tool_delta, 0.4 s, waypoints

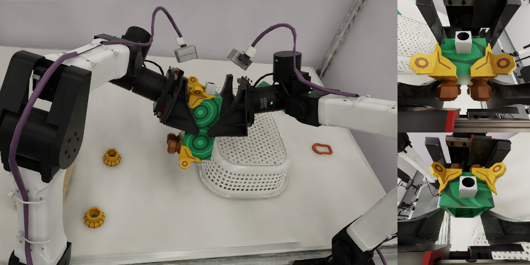R 123 523 541, -97 20 -16, -5 46 89, 90. L 89 529 544, 96 25 -11, 3 -50 -87, 77. Camera 731, 14 71 69, 98 -19 0

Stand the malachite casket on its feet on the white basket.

R500508503497500501501 L500498500501500501459
